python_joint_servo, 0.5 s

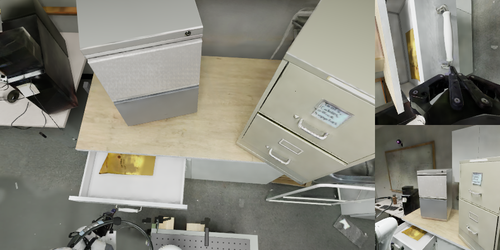R joints 92 46 -13 -133 -78 137 82, 235 342 -77, 75 -20 -63, -62 12 -78, 0. Camera 196 -58 1299, 36 3 -93, 6 -100 -1
arm.servo_j([1.605, 0.799, -0.227, -2.313, -1.359, 2.398, 1.424])
arm.gripper.move(0.000)

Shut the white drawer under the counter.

arm.servo_j([1.552, 0.971, -0.316, -2.153, -1.482, 2.441, 1.481])
